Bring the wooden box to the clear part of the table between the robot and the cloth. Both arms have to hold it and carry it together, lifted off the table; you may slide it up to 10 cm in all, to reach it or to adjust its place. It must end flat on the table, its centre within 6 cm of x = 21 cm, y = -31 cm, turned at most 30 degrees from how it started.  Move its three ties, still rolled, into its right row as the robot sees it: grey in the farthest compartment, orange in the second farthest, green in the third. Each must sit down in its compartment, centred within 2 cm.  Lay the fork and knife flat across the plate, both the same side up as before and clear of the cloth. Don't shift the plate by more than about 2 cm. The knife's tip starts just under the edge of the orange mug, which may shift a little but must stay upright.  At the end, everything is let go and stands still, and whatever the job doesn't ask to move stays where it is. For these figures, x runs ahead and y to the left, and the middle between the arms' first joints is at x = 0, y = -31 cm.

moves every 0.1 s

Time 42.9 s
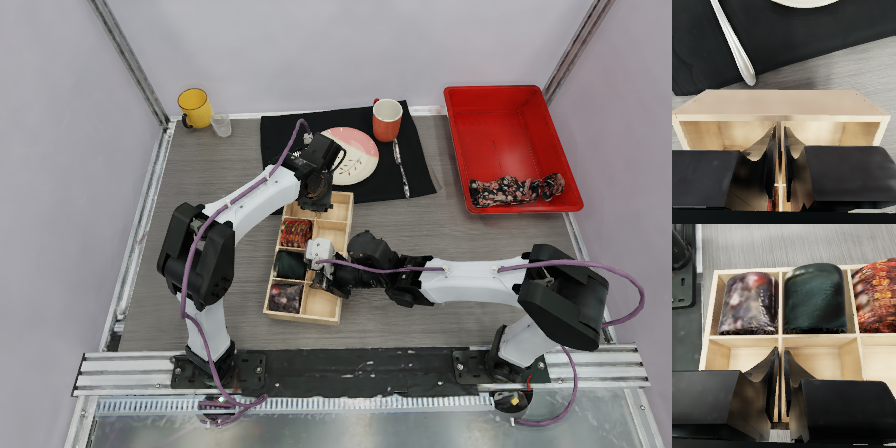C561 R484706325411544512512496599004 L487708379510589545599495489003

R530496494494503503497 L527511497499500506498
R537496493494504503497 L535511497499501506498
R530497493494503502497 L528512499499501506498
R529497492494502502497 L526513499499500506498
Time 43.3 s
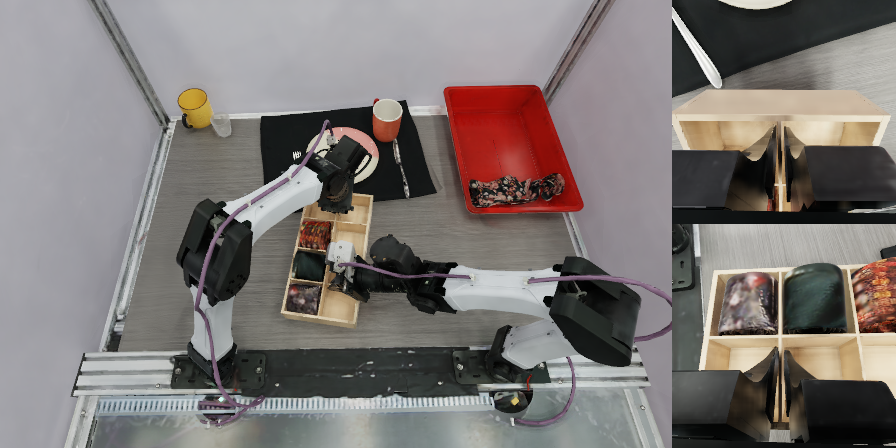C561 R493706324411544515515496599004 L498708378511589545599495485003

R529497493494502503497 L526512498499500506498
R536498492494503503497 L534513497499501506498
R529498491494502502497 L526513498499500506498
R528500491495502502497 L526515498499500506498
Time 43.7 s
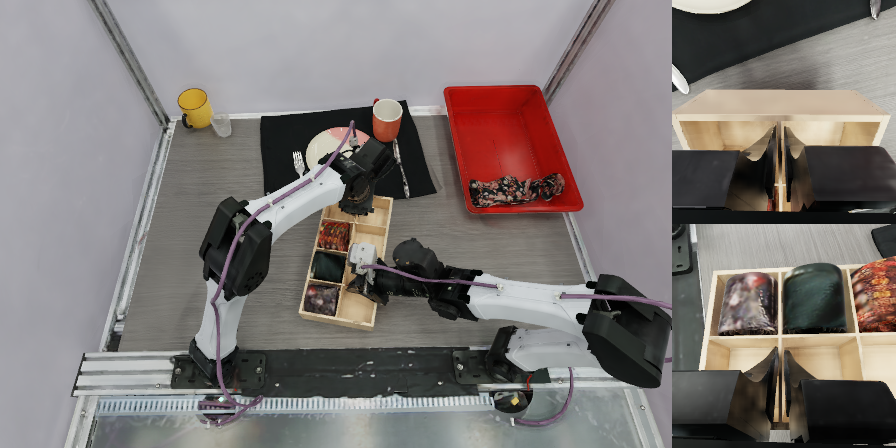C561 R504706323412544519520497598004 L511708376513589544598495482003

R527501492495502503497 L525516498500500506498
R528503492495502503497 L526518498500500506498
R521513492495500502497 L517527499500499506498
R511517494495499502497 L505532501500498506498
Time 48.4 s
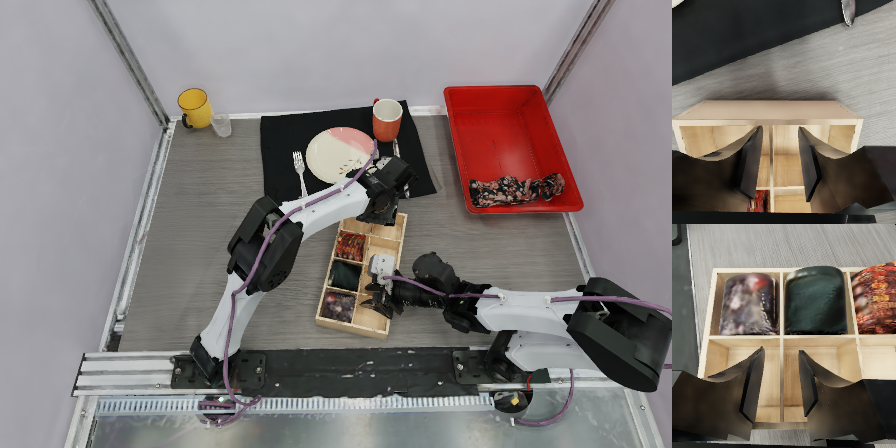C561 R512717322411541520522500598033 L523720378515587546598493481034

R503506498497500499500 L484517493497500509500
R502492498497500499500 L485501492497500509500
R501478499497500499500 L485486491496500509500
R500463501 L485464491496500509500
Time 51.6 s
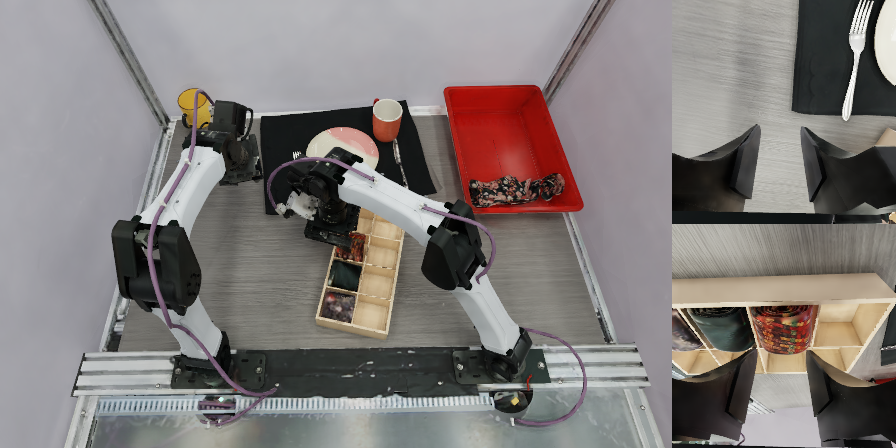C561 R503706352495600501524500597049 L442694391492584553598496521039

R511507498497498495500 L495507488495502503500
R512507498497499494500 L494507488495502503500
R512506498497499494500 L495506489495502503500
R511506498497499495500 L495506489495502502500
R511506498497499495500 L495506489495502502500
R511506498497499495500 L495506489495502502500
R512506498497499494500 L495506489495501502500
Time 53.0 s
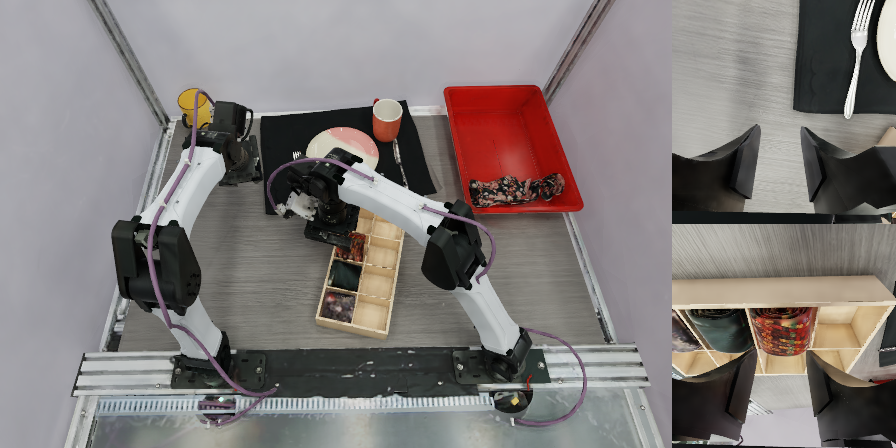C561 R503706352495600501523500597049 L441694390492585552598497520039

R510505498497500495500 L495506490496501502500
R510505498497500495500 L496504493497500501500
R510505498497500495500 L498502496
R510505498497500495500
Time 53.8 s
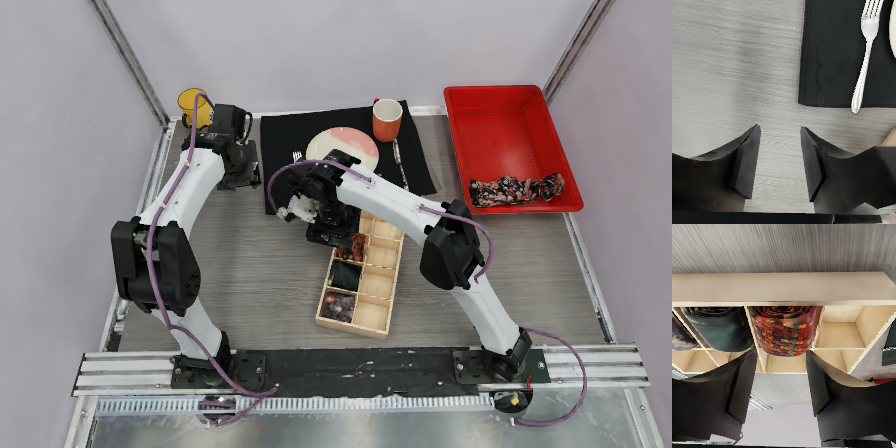C561 R504708352498600499523501597049 L440696388491586550598499519039

R503499499
R505507500
R507515501
R505521501
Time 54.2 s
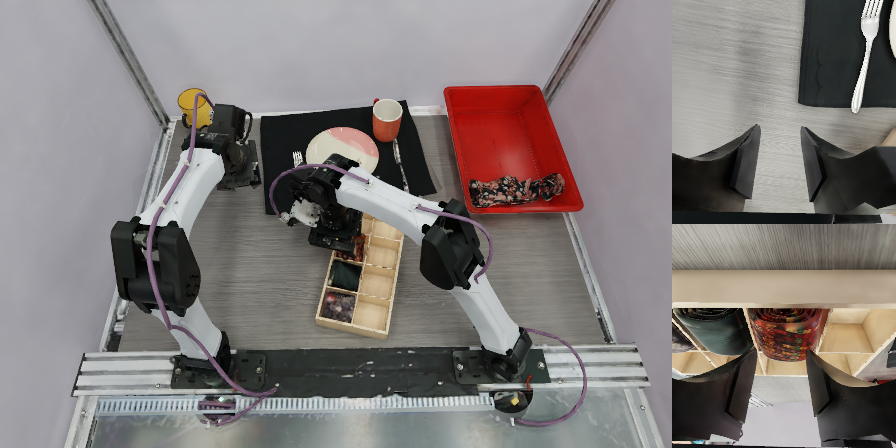C561 R507712351502600497522502597049 L440696387491586550598499519039

R500519504
R494520504502500505509
R492524502500500505509
R490534504500501504507
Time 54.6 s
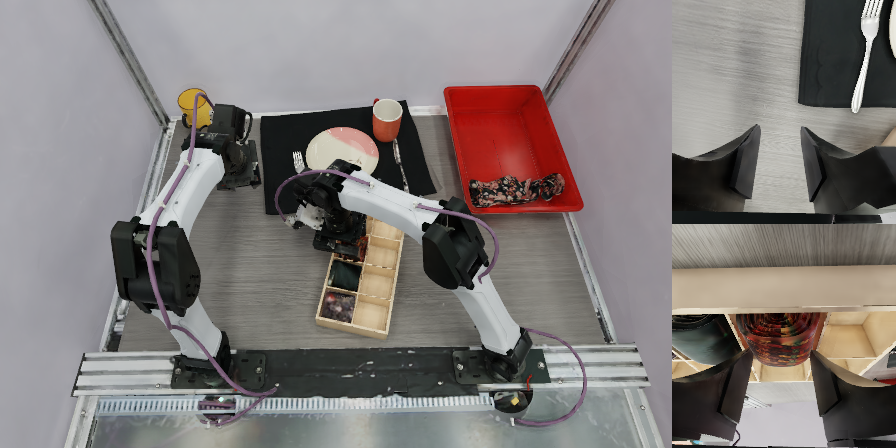C561 R509715352504600500523500597059 L440696387491586550598499519039

R486543506500500504500
R484551507500500504500
R482558509499500504500
R483555509499500504500
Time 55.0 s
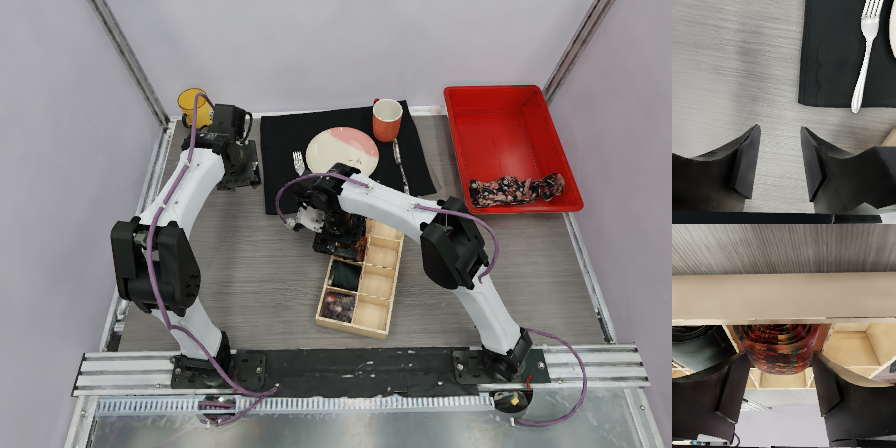C561 R509718352503600499523500597061 L440696387491586550598499519039

R483553509500500504500
R482551509500500504500
R482550508500500504500
R485537506500500504500
R488524504500500504500
R490513502500500504500
R493502501500500504500
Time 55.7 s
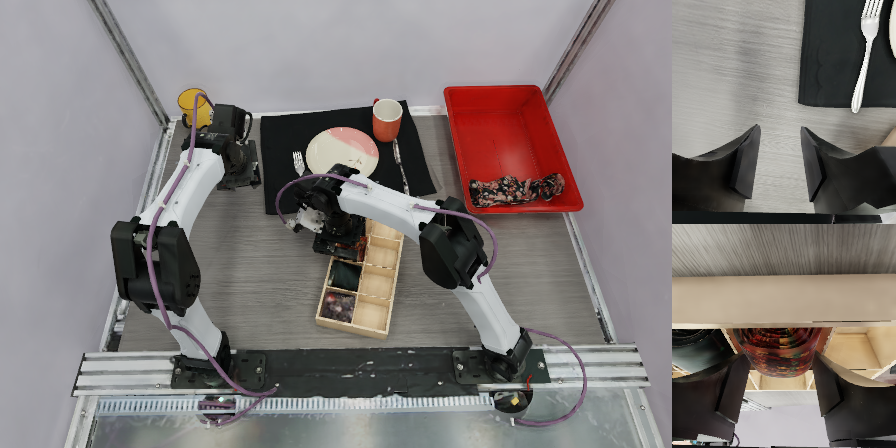C561 R509718352504600499523500597061 L440696387491586550598499519039

R493502501500500504468
R493503501500501504468
R493503501500500504470
R493503501500500504470
R493503501500500504470
R493503501500500504490
R492503501500500504490
R493503501500500504490
R493503501500500504490
R493503501500501504490
R493503501500500504490
R493503501500500504490
R493503501500501504490
R496494501500501504490
R500486500500500504490
R499477500500500504490
R497468500500500505490
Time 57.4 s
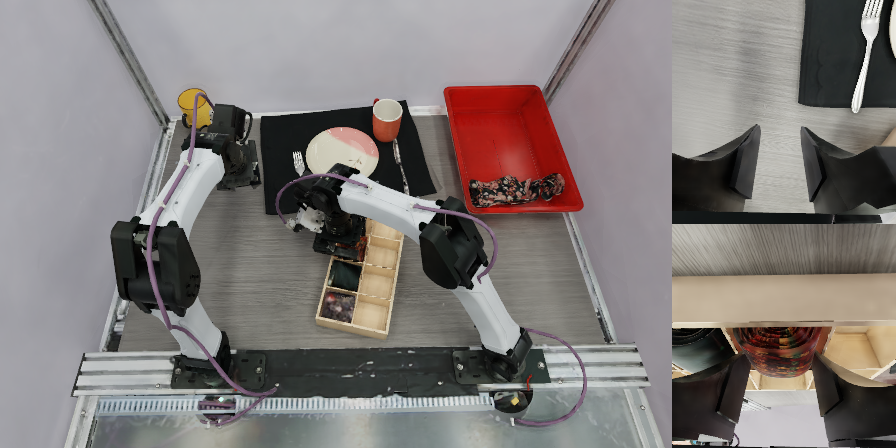C561 R509718352504600499523500597060 L440696387491586550598499519039

R497450500501500505490
R496437500501500506490
R501427498506500510490
R508426496509500513490
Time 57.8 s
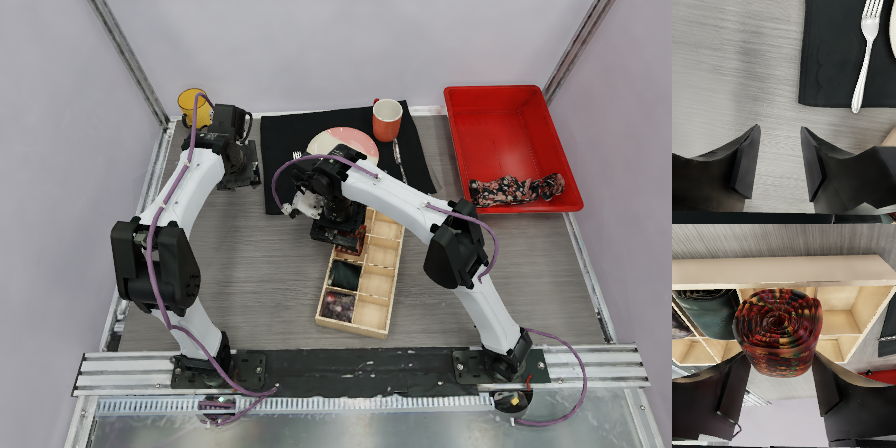C561 R507703353498600501523499597060 L440696387491586550598499519039

R523443491506500509490
R536451488503500505490
R543465486499500501490
R541487487496499498490
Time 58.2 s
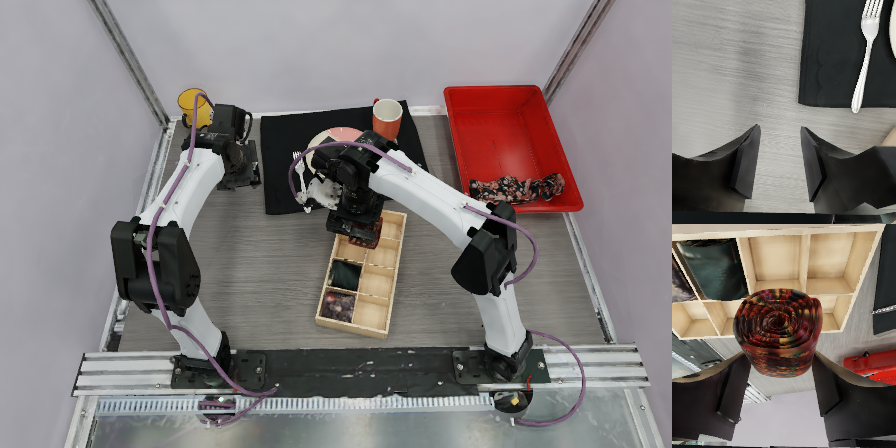C561 R517692351495600504524497597060 L440696387491586550598499519039

R534501488496499497490
R526506489497498499490
R515502493499498502490
R505499497502498505490
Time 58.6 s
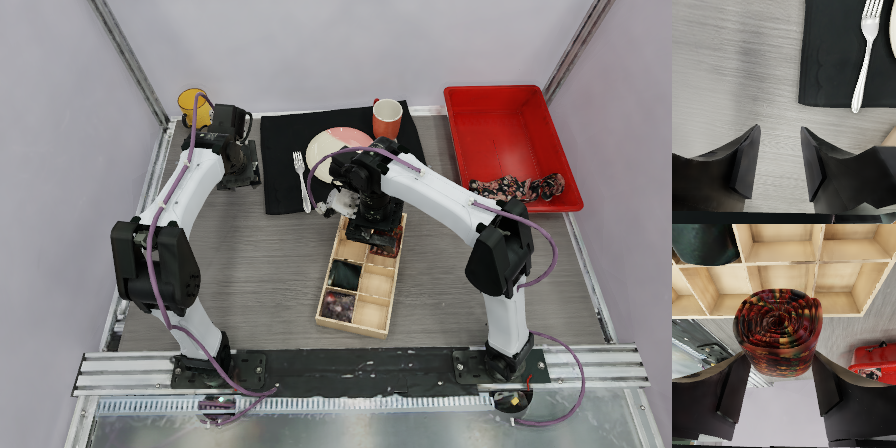C561 R527697348504600497524502597060 L440696387491586550598499519039

R499498500503499506490
R497499500503499506490
R496499500503499505490
R496498501503499505490
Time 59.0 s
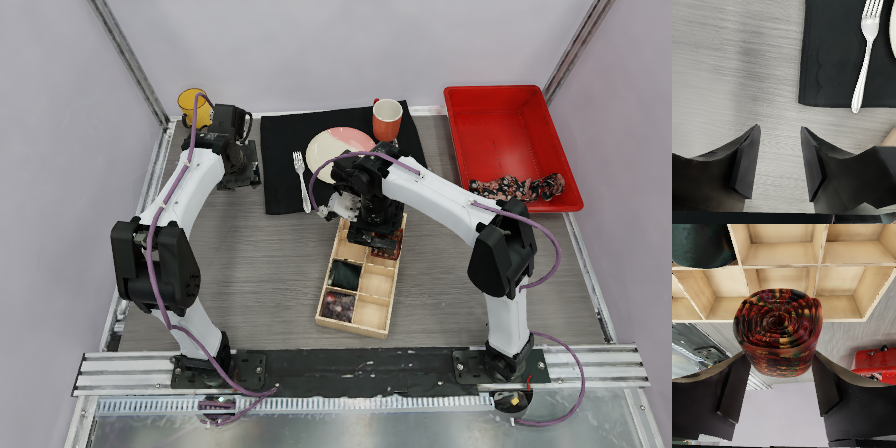C561 R527700348503600497524502597060 L440696387491586550598499519039

R496498501503500505490
R496499500503500505490
R497498499502500505490
R497495499502500505490
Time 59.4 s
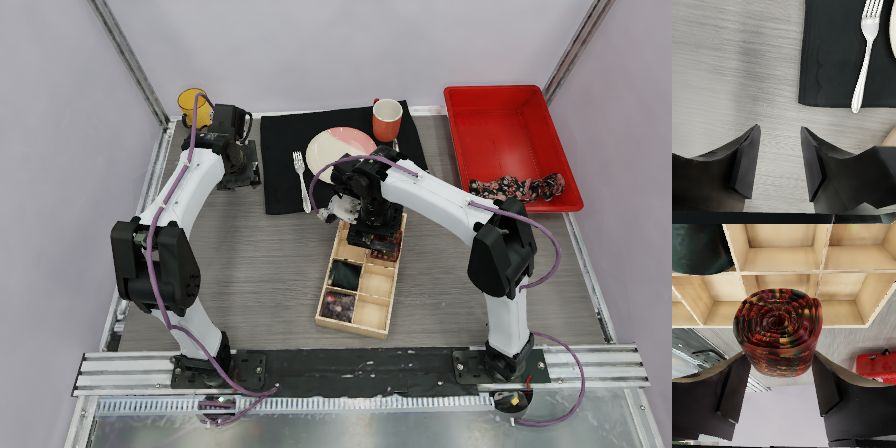C561 R527702348504600497524502597060 L440696387491586550598499519039

R496492500503500505490
R496491500503500505490
R497490499503500505490
R497490499502500505490
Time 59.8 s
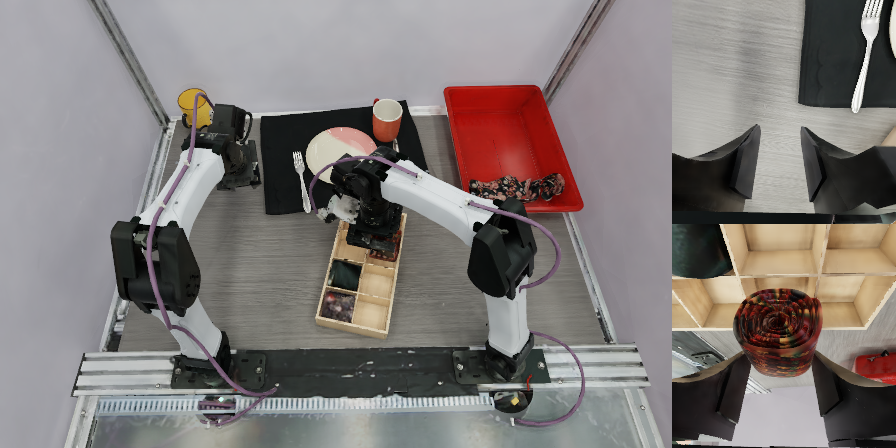C561 R527703348503600497524502597060 L440696387491586550598499519039

R498490498502500505490
R498490498502500505490
R498490498502500505490
R498489499502500504490
R498488499502500505490
R498488499502500505490
R497488499502500505490
R497488499503500505490
R498488499503499504490
R498488499503500504490
R498488499502500505490
R497489499502500505490
R497489499502500505490
R497488499502500505490
R498488499502500505490
R498488499502500505490
R498488499503500505490
R497488499503499504490
R497488499503499504490
R498488499502500505490
R497491499502499505490
R497494499502499505490
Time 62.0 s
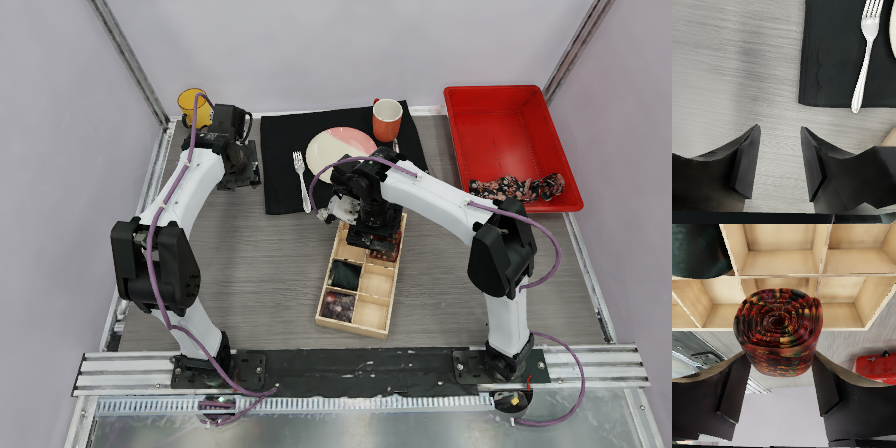C561 R527703348503600497524502597060 L440696387491586550598499519039

R497496499502498505490
R497498499502499505490
R497498499502499505490
R496497500503499505490
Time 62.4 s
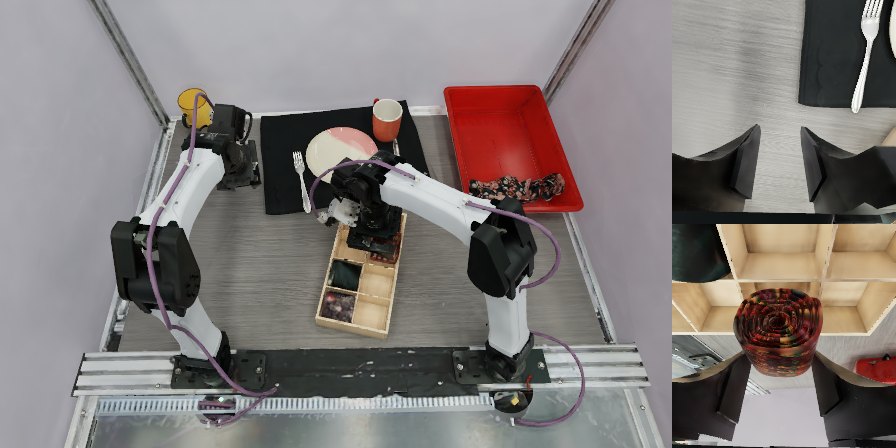C561 R527706348503600497523502597060 L440696387491586550598499519039

R497498500503499505490
R496498500503500505490
R496497500503500505490
R496497500503500505490
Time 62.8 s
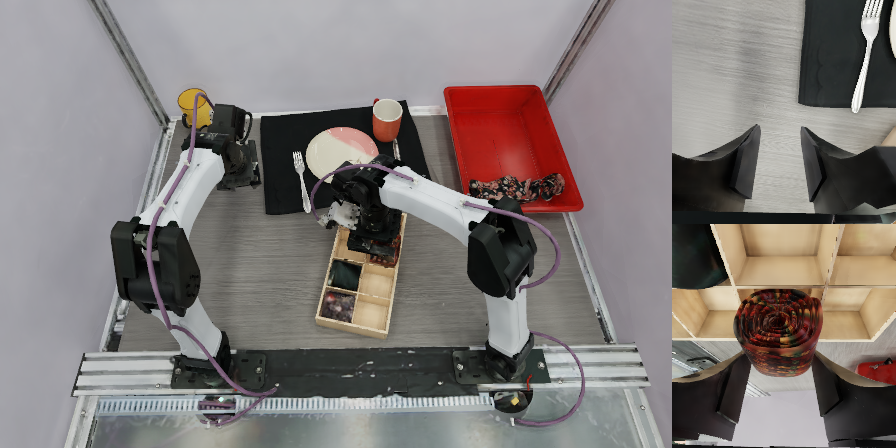C561 R528708348504600497523503597060 L440696387491586550598499519039

R496498500503500505490
R496497499502500505490
R496497500503500505490
R495498500503500505490
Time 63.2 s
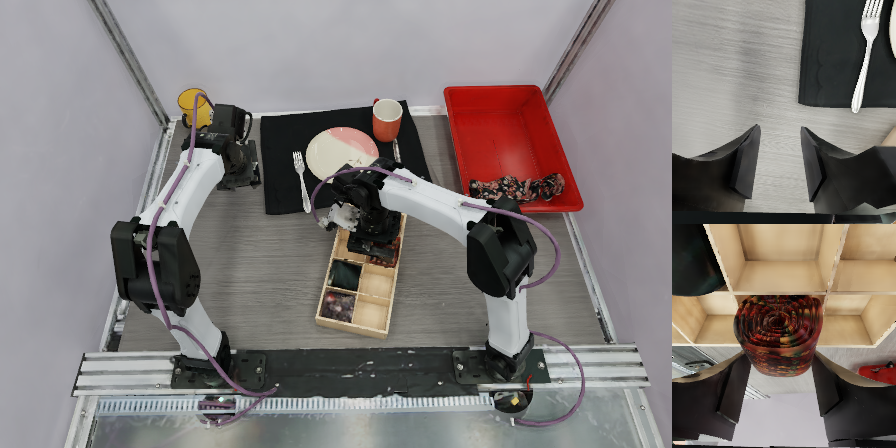C561 R527710348503600497523502597060 L440696387491586550598499519039

R496498500502500505490
R496498500502500505490
R495499500502500505490
R496499500502500505490
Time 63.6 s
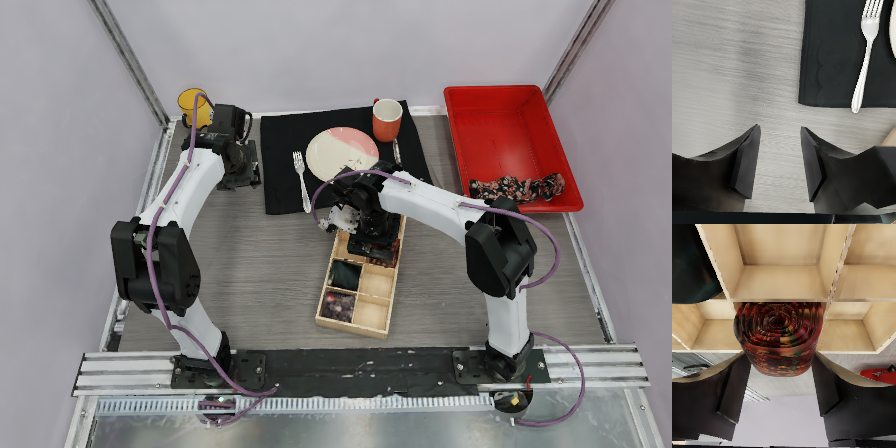C561 R527713348503600497523502597060 L440696387491586550598499519039

R496500500502500505490
R496501500502500504490
R497500500502500504490
R496497500502500504490
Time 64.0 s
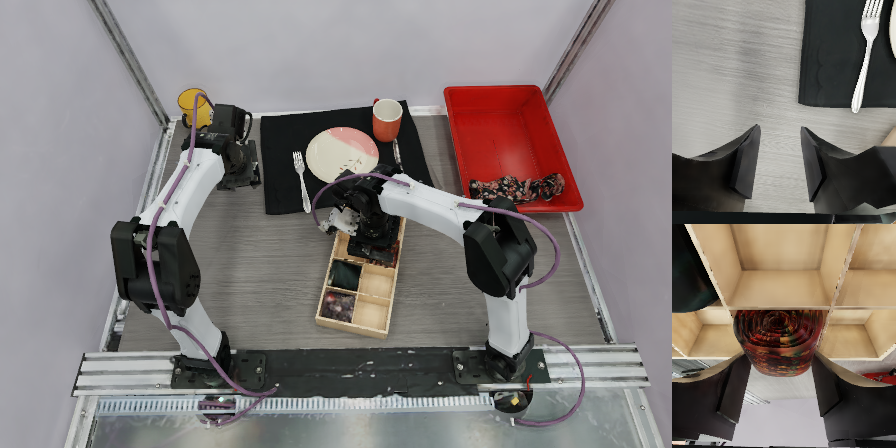C561 R527715348503600497523502597060 L440696387491586550598499519039

R496496500502500504490
R497494500502500504520
R497494499502500504520
R497493499501500504519
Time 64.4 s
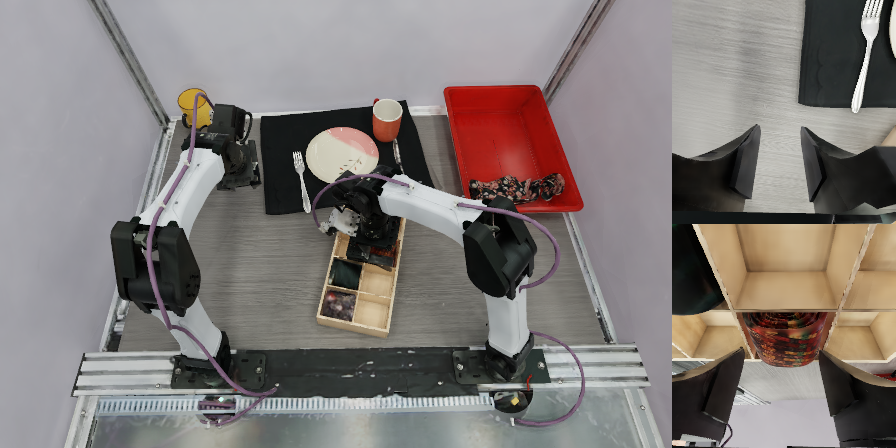C561 R527715347502600497523503597077 L440696387491586550598499519039

R497493500502500504500
R497493501502500504500
R496493502503500504500
R496493502503500504500
R496493502503500504500
R496492502503500504500
R496493502503500504500
R497493502502500504500
R497492501502500504500
R497492501502500503500
R497492501502499503500
R497492501502500504500
R497492502503500504500
R496492502503500504500
R497492502503500504500
R497492502502500504500
R497492501502500503500
R497492501502500503500
R496492501502499504500
R496492502503500504500
R496492502503500504500
R496492502503500504500
R497492502502500504500
R497492501502500503500
R497492501502500503500
R496492501502499504500
R496492502503500504500
R496492502503500504500
R497492502503500504500
R498478501502500503500
R498464501502500503500
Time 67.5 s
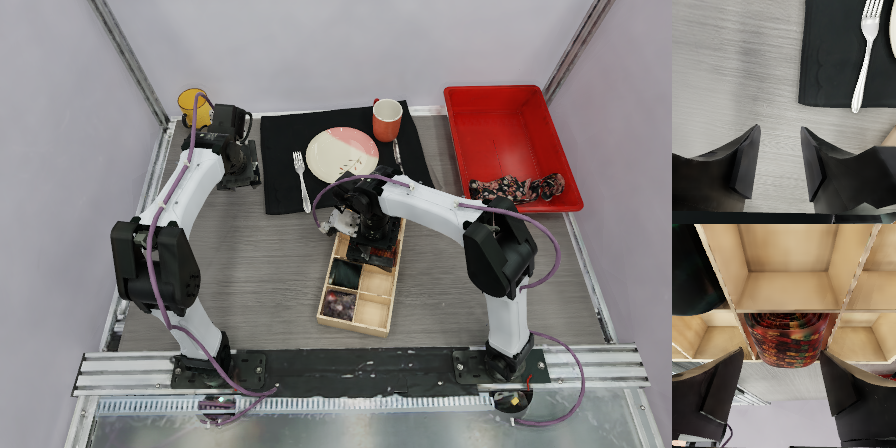C561 R527715347502600496523503597079 L440696387491586550598499519039

R492447498502500504500
R486434495502500505500
R476445485501500505485
R468462474498500504485
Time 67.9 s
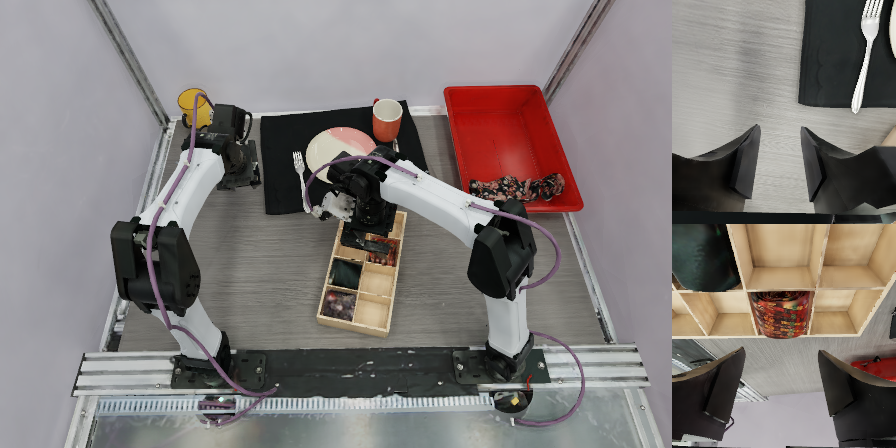C561 R522700349497600501521500598070 L440696387491586550598499519039

R465481468496500502489
R462491468494501502488
R459497471494503502489
R460498473494504502492
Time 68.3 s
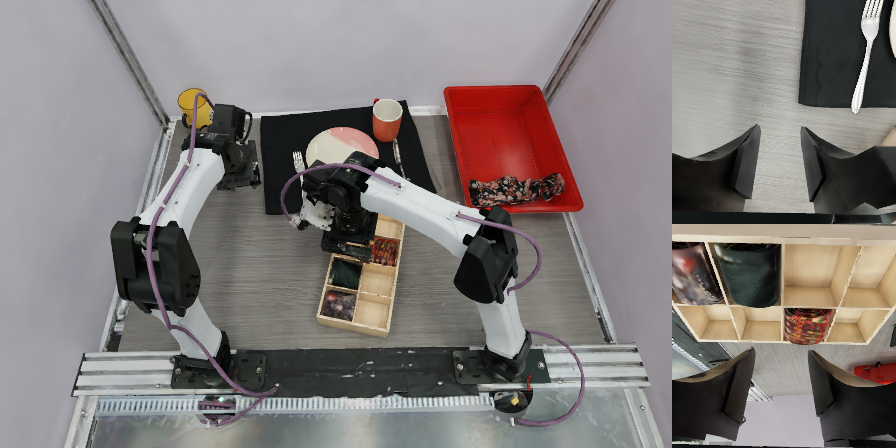C561 R511697341496600499519502598054 L440696387491586550598499519039

R465505476494504501494
R472511479494504501494
R480516483494504500495
R484514487496504500500
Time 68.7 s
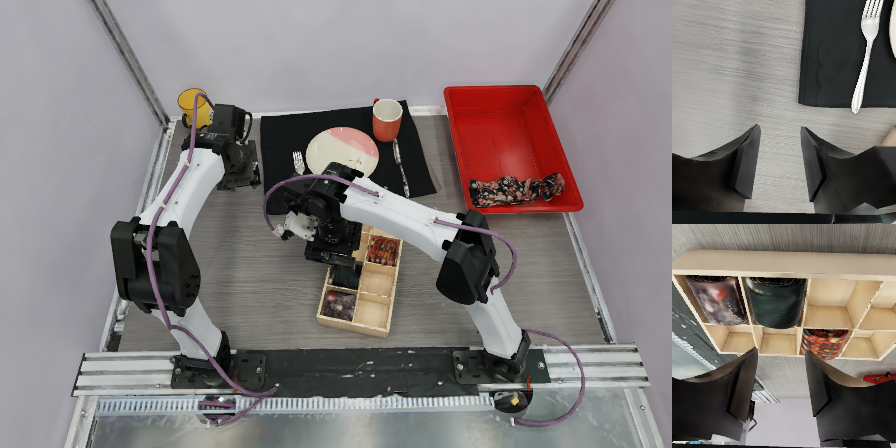C561 R504701337497600495520505598048 L440696387491586550598499519039

R486513491497503501500
R488512493498502501500
R490512494498502501500
R492513494497502501500
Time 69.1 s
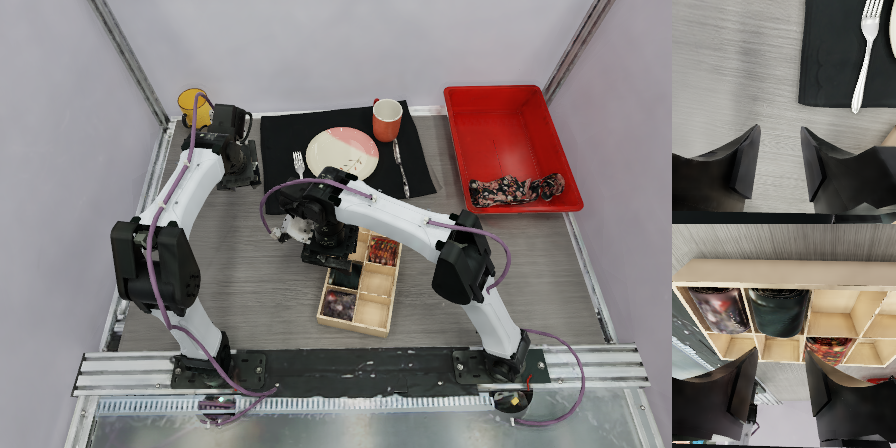C561 R502703336497600495521506598048 L440696387491586550598499519039

R493515493497502500500
R494516492497501499500
R494516493497501499500
R495513493497501500500
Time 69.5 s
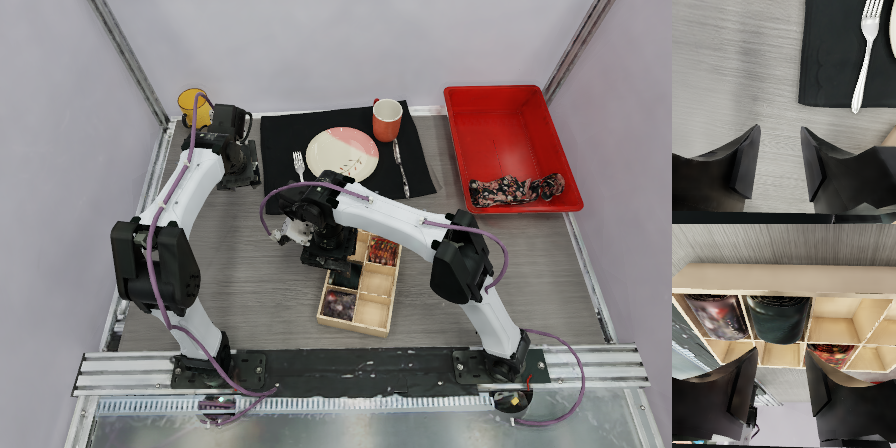C561 R502706336498600494521506598048 L440696387491586550598499519039

R495510493497501500500
R495507493
R494505493
R495505493
R495505493
R495505493
R495505493
R495505493
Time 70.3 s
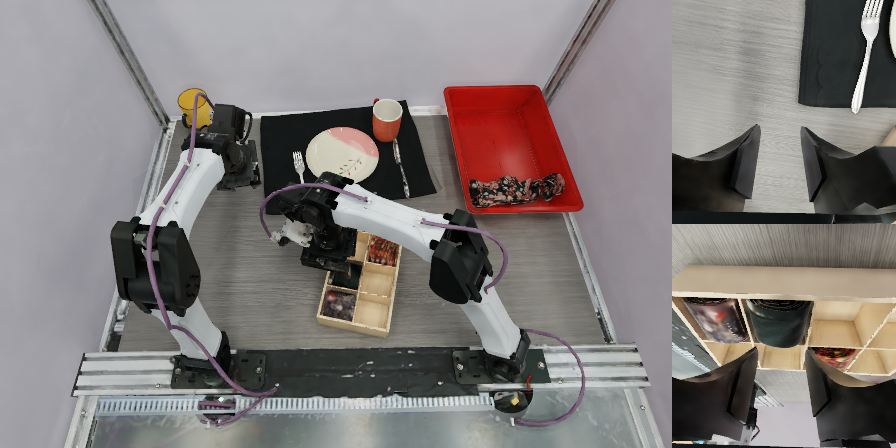C561 R502707336498600494521507598048 L440696387491586550598499519039

R495504493
R496503494
R498501496
hold
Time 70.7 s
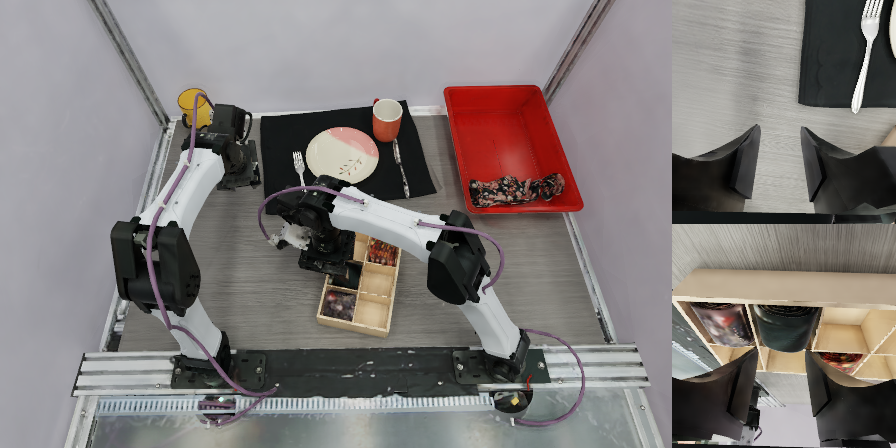C561 R501708334498600492521508597048 L440696387491586550598499519039

hold
hold
R501508500
R502516501
R502523501
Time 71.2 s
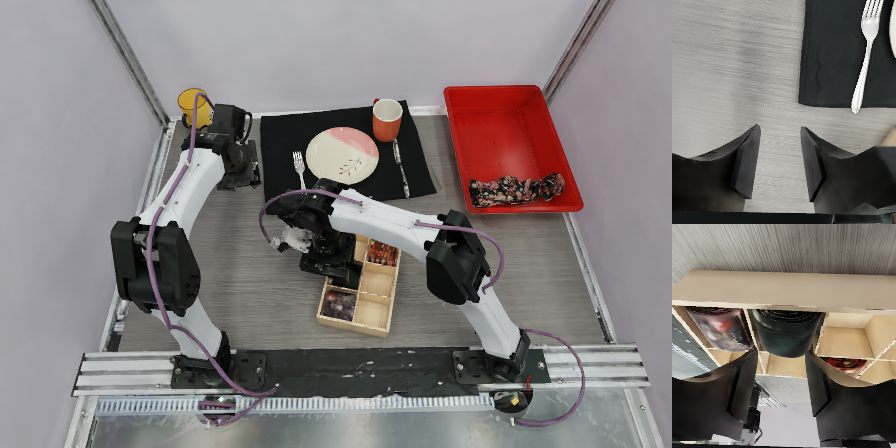C561 R502712334500600491522509597048 L440696387491586550598499519039

R500523503
R497522504502500503508
R498526504501500502508
R495532505501500502507
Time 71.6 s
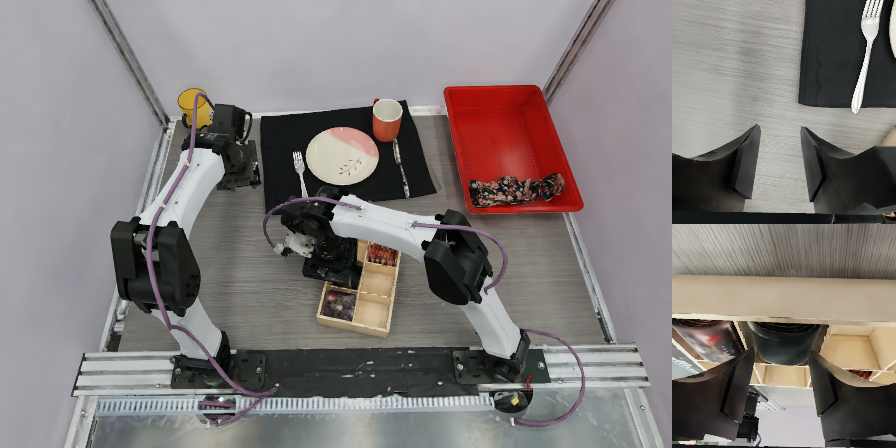C561 R503716334500600493522507597055 L440696387491586550598499519039

R492537504
R489539503498500503500
R489538503498500502500
R488540504
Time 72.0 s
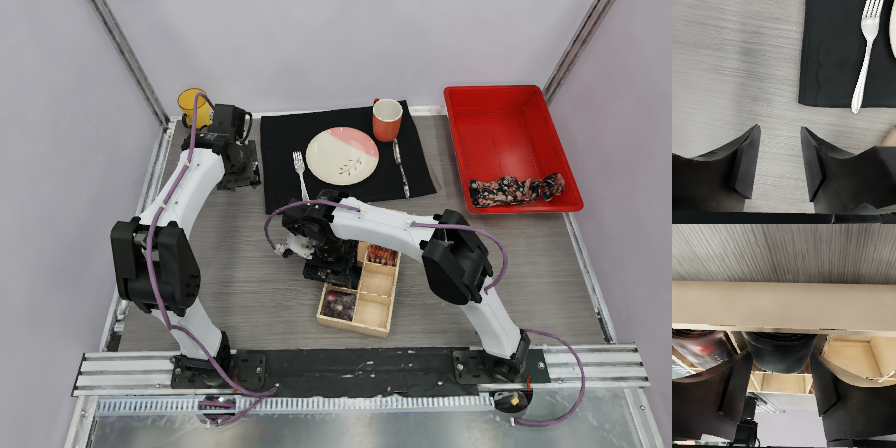C561 R503718334500600493522507597058 L440696387491586550598499519039

R488543504
R487545505
R487547505
R486549506
R486552506
R485554507
R485554507
R485554507
R485554507
R485554507
R485553507
R485553507
R485553507
R485553507
R485553507
R485553507
R485553507
R485553507
R485553507
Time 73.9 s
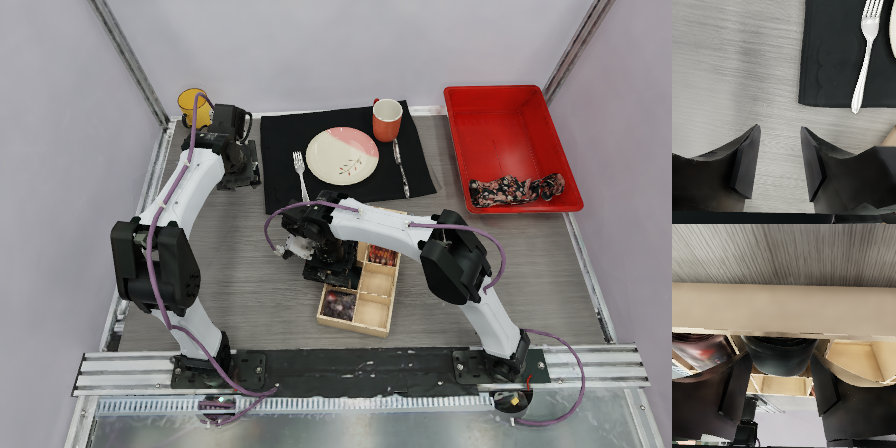C561 R503719334500600493522507597058 L440696387491586550598499519039

R485553507499500503472
R485553507499500503472
R485551507499500503474
R485552507499500503474
R485551507499500503474
R485551507
R485551507
R485551507
R485551507
R485551507
R485551507
R485551507
R485551507
R489537505
R493523503
R496511502
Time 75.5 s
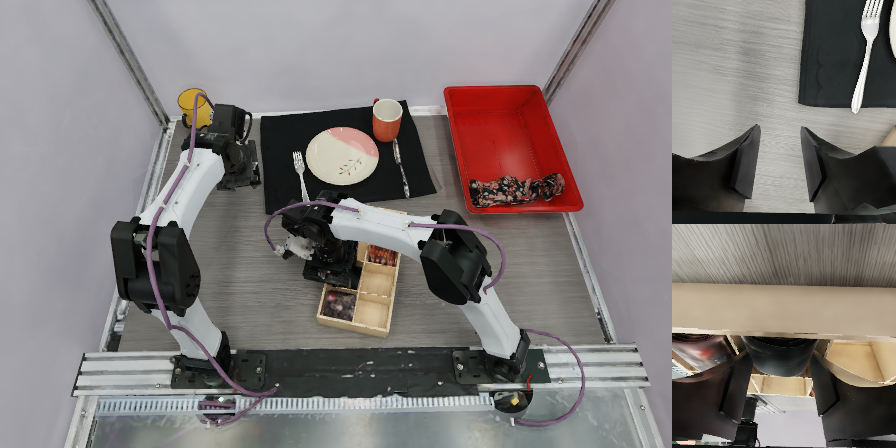C561 R503719334500600493522507597057 L440696387491586550598499519039

R500499500
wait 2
R499491500
R499482500
R499472500
R498463501
